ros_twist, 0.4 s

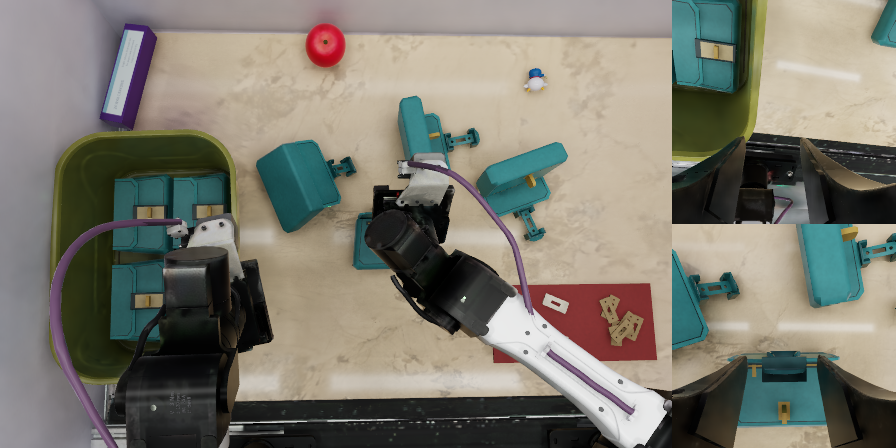R 421 64 143, 76 -1 -66, 1 -100 2, 60. L 260 303 240, 30 1 -95, 19 -98 5, 41. Camera 307 199 870, 12 -4 -99, -1 -100 4

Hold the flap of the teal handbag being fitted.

right_twist: {linear: {x: -0.066, y: -0.046, z: 0.075}, angular: {x: -0.18, y: 0.13, z: 0.22}}
right_gripper: {position: 0.036}
left_twist: {linear: {x: 0.080, y: -0.068, z: -0.046}, angular: {x: -0.23, y: 0.18, z: 0.65}}
left_gripper: {position: 0.040}
